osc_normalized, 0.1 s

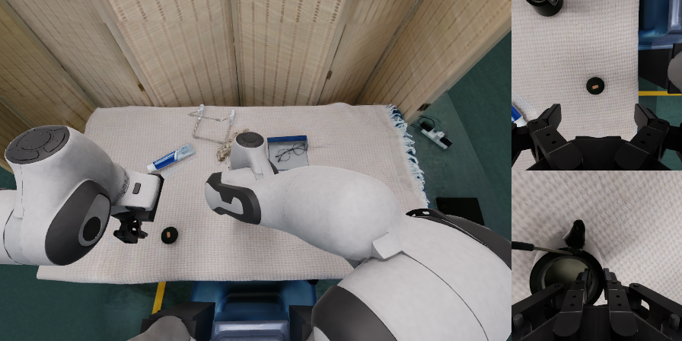R 427 52 64, -22 15 -96, -80 54 26, 16. L 323 255 289, -5 1 -100, -100 2 5, 85. Camera 196 -23 861, 41 2 -91, 3 -100 -1

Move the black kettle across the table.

[-0.001, 0.000, -0.015, 0.000, 0.000, 0.000, 1.00, 0.000, 0.000, 0.000, 0.000, 0.000, 0.000, -1.00]
